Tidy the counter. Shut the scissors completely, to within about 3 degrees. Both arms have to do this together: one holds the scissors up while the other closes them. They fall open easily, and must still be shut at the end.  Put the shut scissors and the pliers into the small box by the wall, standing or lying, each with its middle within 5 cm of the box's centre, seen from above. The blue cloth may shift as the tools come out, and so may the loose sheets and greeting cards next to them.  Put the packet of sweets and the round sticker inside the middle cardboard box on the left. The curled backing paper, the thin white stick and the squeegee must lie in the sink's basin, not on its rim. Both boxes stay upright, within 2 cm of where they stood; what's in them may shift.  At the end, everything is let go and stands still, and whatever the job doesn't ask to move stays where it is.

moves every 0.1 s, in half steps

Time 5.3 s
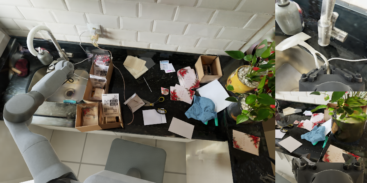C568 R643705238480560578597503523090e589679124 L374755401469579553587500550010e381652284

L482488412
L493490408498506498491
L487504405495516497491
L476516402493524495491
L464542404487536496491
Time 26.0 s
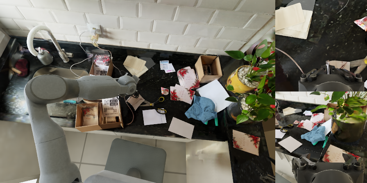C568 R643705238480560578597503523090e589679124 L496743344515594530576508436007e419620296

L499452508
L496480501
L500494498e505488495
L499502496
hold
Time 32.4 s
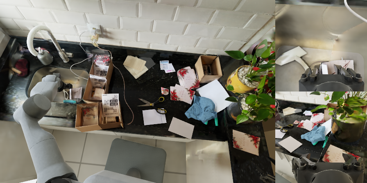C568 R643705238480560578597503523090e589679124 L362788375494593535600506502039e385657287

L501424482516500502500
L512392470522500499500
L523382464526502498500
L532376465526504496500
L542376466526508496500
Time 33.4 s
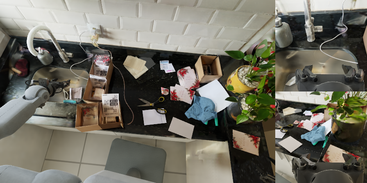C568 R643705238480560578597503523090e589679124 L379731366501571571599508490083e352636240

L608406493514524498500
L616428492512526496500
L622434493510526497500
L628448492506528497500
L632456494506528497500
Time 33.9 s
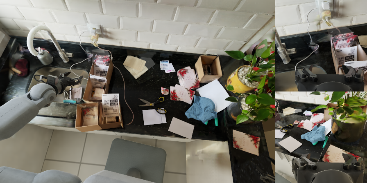C568 R643705238480560578597503523090e589679124 L409714365519564574595507469083e354628240

L636478491501528496500
L638490489497528496500
L638498489495528497500e536464568
L638502491496528499500
L636508489494528499500
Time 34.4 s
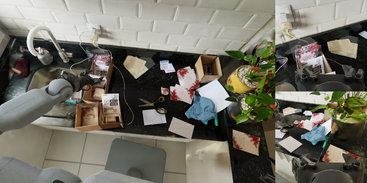C568 R643705238480560578597503523090e589679124 L444712362539565566584504446083e361624254

L634510490494528499500
L632514492494526501500
L632518490494524501500e568488579
L630524488494522501500e567500578
L628532488494520501500
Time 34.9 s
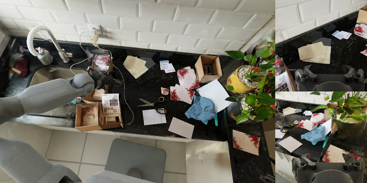C568 R643705238480560578597503523090e589679124 L477716359551568553571501429083e379618274

L629538486494518501500
L625546485494516503500
L619554486495514505500
L617560486497512505500e592536564
L613564484497508505500e591548558
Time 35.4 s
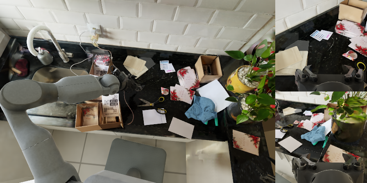C568 R643705238480560578597503523090e589679124 L508729355555571543561500421083e403622291

L612570480495508505500
L615568482495508505500
L613568486495506507500
L601560488497506506500
L593554489499506504500e577560520
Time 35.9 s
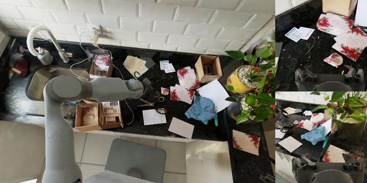C568 R643705238480560578597503523090e589679124 L536745350554576536555500417083e428633301

L566542495498504502500e552556513
L554532495496502503500
L527512502
L512502502e504512501
L499500504e494508501
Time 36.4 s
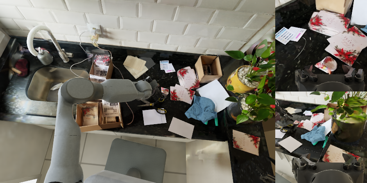C568 R643705238480560578597503523090e589679124 L545751349554577534554500416083e436640303

hold
hold
hold
L507512509
L516524516502500498500
L520534513
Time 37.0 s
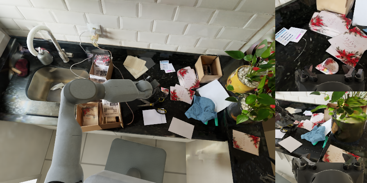C568 R643705238480560578597503523090e589679124 L547753351554577535554500416083e437644303

L516536514
L512534511e504548501
L507532507e496550501
L502524502
L502512502
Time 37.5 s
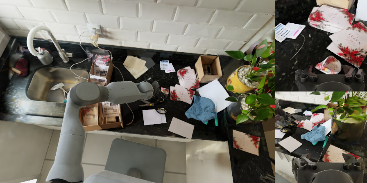C568 R643705238480560578597503523090e589679124 L548761353554577535554500416083e439652303

L502502502500502500464
L504500497500502500463
L502502498500500500473
L501504496500500500483
L501504494500502500483
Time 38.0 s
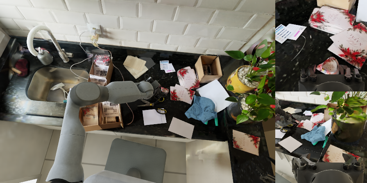C568 R643705238480560578597503523090e589679124 L549760353554576535554500416064e439652303

L501504494498502500483
L497490496
L494474501
L488456504498500498490e466488501
L483444508497498496490e456486500
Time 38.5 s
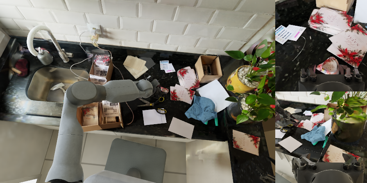C568 R643705238480560578597503523090e589679124 L547757352554577533553499415064e436651303

L481448509495498495490
L483452506495500495490
L489470508
L497486505
L502496500
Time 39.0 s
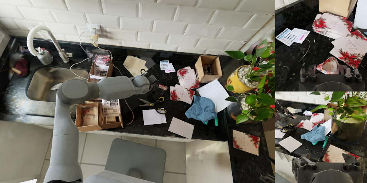C568 R643705238480560578597503523090e589679124 L544749353556577531554495416064e430647303

L502496502
L502496502
L502496502
L500496502
L500496502
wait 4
L470478504500506500490
L441456508500514500490
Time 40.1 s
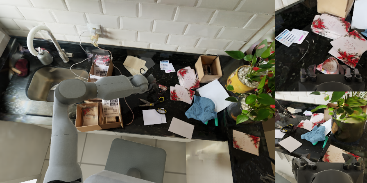C568 R643705238480560578597503523090e589679124 L541746353558576529550494414064e426645302

L412438520502518500490
L403432515500520500490
L397432514500520502490
L399432514502520502490
L396438510502520502490
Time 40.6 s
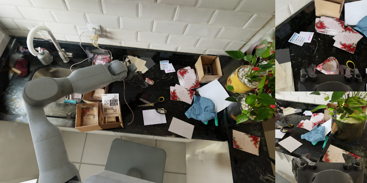C568 R643705238480560578597503523090e589679124 L519730356562576519535494407064e408633297

L392444507500518500490
L389454501500516500490
L389464499500516502490
L392474491500516502490
L392480491502512500490
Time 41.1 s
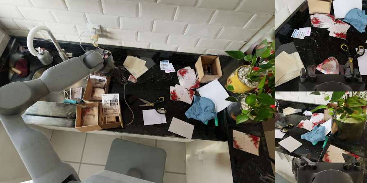C568 R643705238480560578597503523090e589679124 L492719355564576508519494402064e392626288

L391488487500512500490
L392494481500512500490
L393494483500512502490
L390496481500510502490
L395496482500510500490
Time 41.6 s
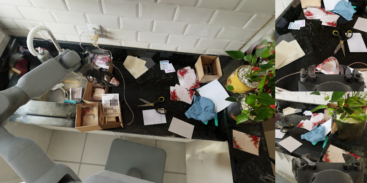C568 R643705238480560578597503523090e589679124 L462716349565576499506494400064e377627277

L392496481500510500490
L391498483500512502490
L393500483502512500490e461524465
L415524487502508500490e470528476
L438544490502506500490
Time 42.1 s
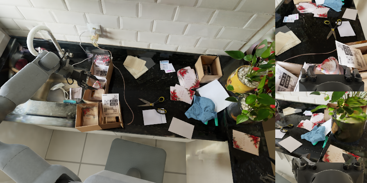C568 R643705238480560578597503523090e589679124 L439718345565576494496496400064e368631269

L470562490500508502490
L487570496
L501574496502502502490
L503572495502502502490
L503566494502504502490
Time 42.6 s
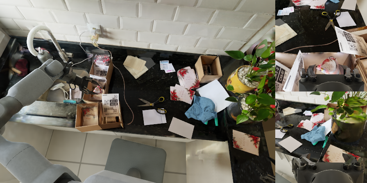C568 R643705238480560578597503523090e589679124 L437732344565576493493498400064e369635271

L501560496
L498552498502500502490
L498550498
L498530498500500502514
L498512498500500502512
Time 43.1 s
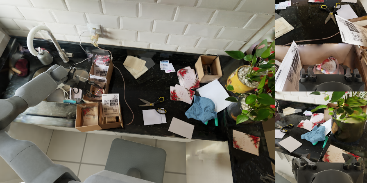C568 R643705238480560578597503523090e589679124 L437744343564577494492499400069e371639274

L498502502502500502510
hold
hold
L498504498
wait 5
L492476501
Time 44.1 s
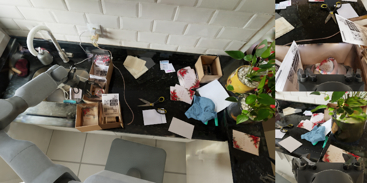C568 R643705238480560578597503523090e589679124 L437744343563577494492500400075e371638274

L482450502
L479432507
L480432505
L488426504500504498500
L499420504499506496500
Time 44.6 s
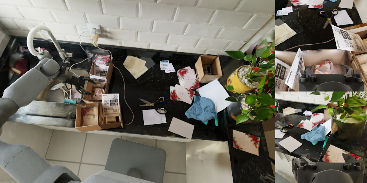C568 R643705238480560578597503523090e589679124 L433728343564577493490499401075e368634270

L529408506501512494514
L555402504501518494514
L593434499501522494510
L613468497501522496500
L623496487498524498500
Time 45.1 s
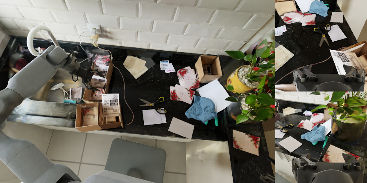C568 R643705238480560578597503523090e589679124 L452712342565574482474500403088e376629276

L625500487498524498500
L624506491500522500500
L622508493500522500500
L622514493500524500500
L620522493500522500500
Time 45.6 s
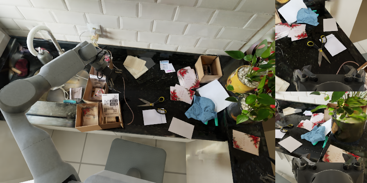C568 R643705238480560578597503523090e589679124 L483715340560574469455499411088e396628291

L604524496500518500500
L593524499502516500500
L569518503502512500500
L555512501500510500500
L527506502
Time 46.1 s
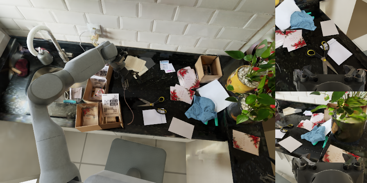C568 R643705238480560578597503523090e589679124 L501720339555575462444499417088e413631298

L510500501
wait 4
R501500504e502500500
R498502514501498496500e504496501
R496504533503496494500e511492505
R491508550505492491500e517486510
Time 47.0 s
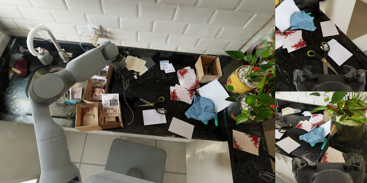C568 R644705242481559579597499524090e590678125 L502720339555574462444499417088e414632299

R487510566507490489500e524482513
R481510579507490489500e528478514
R470510591509488489500e531474518
R462508602512488488500e533472522
R451508610517490490500e536472523
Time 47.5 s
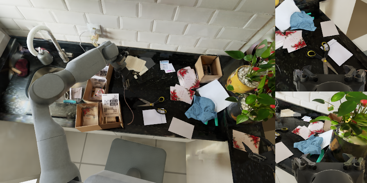C568 R639705265482551584594485530090e597672129 L502720339555574462444499417088e414632299

R441508613519490493500e538470527
R431508613520492499500e541468533
R424506609521494503500e541466537
R417506602519498507500e542468541
R420510594520502511500e540468543
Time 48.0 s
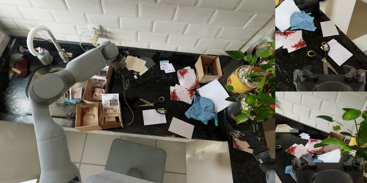C568 R625704292481532593594479526090e606665137 L502720339555574462444499417088e414632299

R421514584518506516500e539470547
R429522570515510522500e539470549
R435528555511514525500e535472552
R449542541508518527500e533474552
R457552526504522530500e532478554
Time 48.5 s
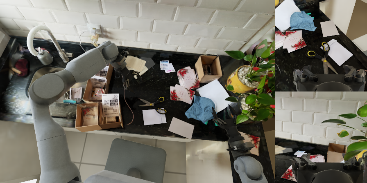C568 R613706307490515598599494511090e614659147 L502720339555574462444499417088e414632299

R469566512498526529500e527480553
R475576497494526529500e526482553
R484584484490528528500e523484551
R492592473485530524500e521486550
R493590463485528522500e516490546
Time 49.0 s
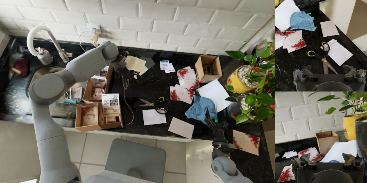C568 R613725305517521596596519479090e620655160 L502720339555574462444499417088e414632299

R496588456483526521500e514490541
R497584452482522519500e511492537
R496572454486520514500e511494533
R498560456485516510500e508496527
R494542469489510508500e504498518
